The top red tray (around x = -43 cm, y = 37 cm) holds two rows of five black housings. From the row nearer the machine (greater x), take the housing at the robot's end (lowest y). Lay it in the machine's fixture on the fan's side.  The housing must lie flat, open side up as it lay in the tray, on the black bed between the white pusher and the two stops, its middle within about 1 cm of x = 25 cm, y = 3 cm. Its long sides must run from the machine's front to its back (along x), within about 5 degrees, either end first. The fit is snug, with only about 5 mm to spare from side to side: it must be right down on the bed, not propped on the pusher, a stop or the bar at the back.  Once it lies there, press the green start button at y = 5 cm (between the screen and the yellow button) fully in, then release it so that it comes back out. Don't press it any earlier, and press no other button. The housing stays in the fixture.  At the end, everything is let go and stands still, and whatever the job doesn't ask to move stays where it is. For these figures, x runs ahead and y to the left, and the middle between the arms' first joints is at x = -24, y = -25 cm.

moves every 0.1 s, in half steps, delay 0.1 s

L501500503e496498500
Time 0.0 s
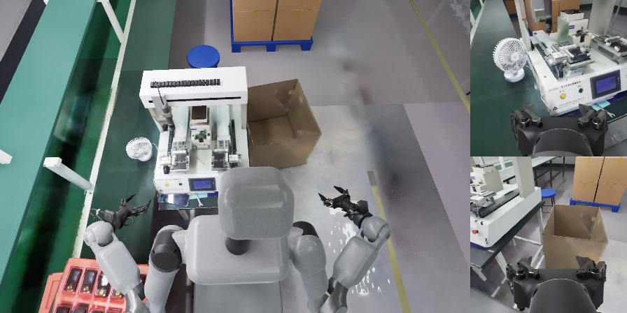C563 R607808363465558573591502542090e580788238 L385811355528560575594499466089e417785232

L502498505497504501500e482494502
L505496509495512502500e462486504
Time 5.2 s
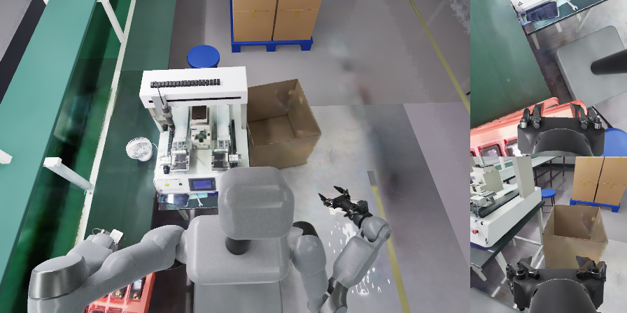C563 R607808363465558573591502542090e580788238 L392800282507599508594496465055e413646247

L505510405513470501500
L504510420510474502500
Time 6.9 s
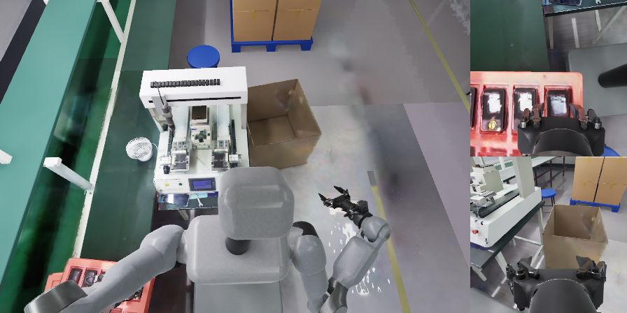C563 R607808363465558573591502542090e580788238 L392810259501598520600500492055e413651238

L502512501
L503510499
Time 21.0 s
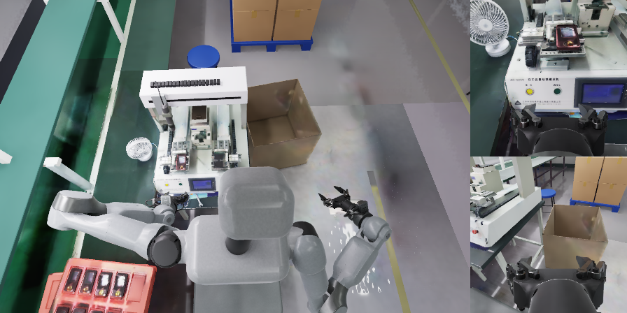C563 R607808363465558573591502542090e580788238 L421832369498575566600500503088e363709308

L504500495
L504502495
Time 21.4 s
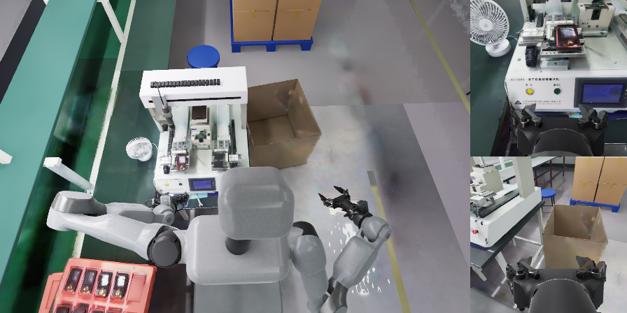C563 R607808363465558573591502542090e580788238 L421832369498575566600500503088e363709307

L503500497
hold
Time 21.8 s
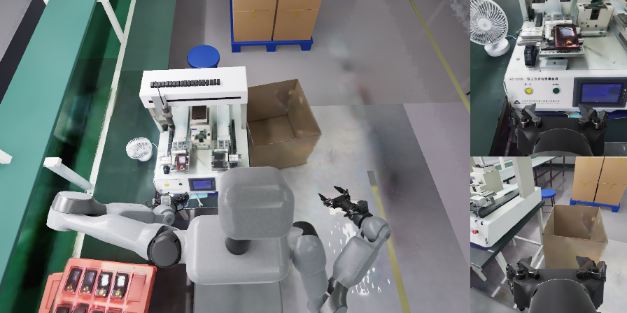C563 R607808363465558573591502542090e580788238 L422832368498575566600500503088e362709307

hold
hold
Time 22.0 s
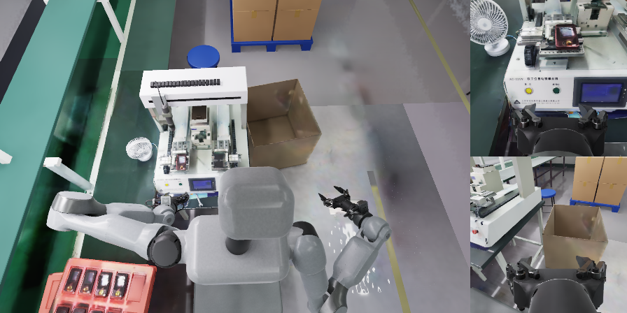C563 R607808363465558573591502542090e580788238 L422832368498575566600500503088e362709307

hold
hold
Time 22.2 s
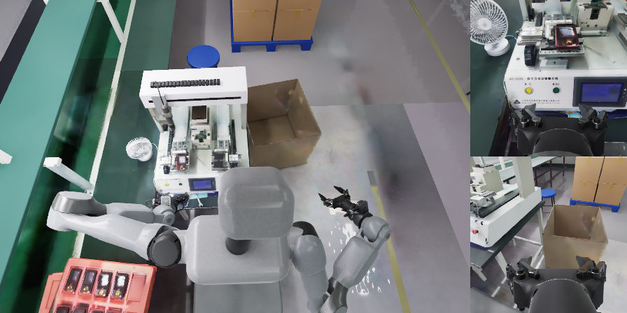C563 R607808363465558573591502542090e580788238 L422832368498575566600500503088e362709307

hold
hold
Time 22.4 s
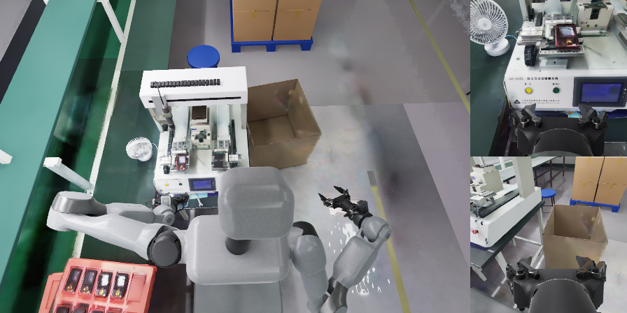C563 R607808363465558573591502542090e580788238 L422832368498575566600500503088e362709307

hold
hold
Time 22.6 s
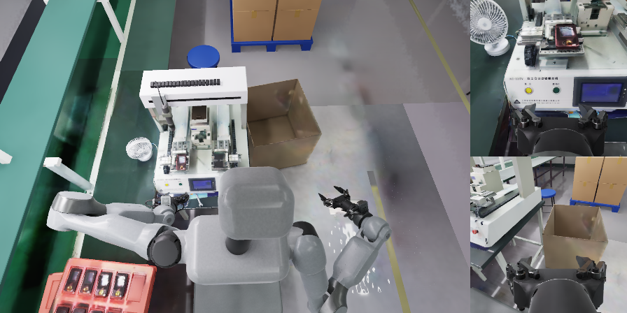C563 R607808363465558573591502542090e580788238 L422832368498575566600500503088e362709307

hold
hold
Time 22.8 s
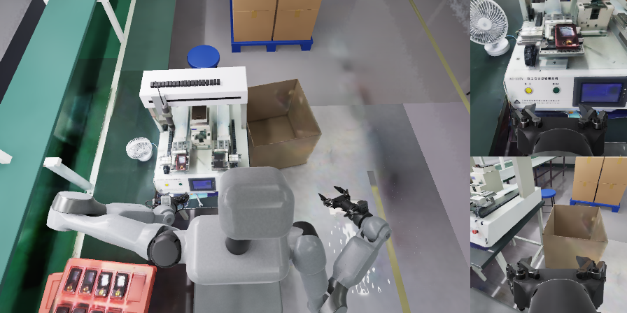C563 R607808363465558573591502542090e580788238 L422832368498575566600500503088e362709307

done
